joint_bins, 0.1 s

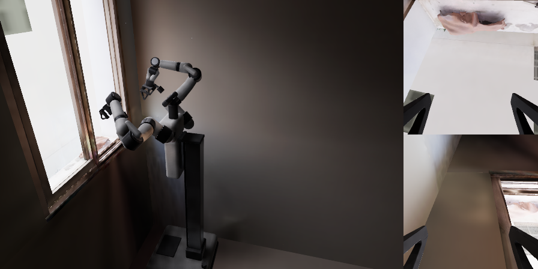R joints -45 141 8 -128 -2 -78 -34, 280 -252 342, 31 -5 -95, 1 100 -5, 89. L joints -36 90 26 -142 3 -45 -68, 369 124 347, 65 -25 -72, 14 97 -21, 89. Camera -604 1511 1017, 23 -86 -45, -97 -26 0

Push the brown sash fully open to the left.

128 128 128 128 128 128 128 252 117 130 113 128 126 128 128 252
